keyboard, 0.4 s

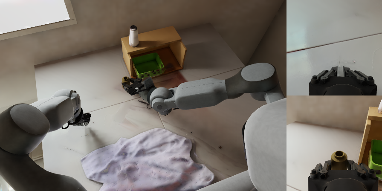R -90 892 681, -55 50 67, 77 -1 64, 39. L -277 940 462, -3 98 21, 99 0 13, 17. Camera 961, 0 83 56, 100 0 0

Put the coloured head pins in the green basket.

R> x39 L> f8 w1 x2
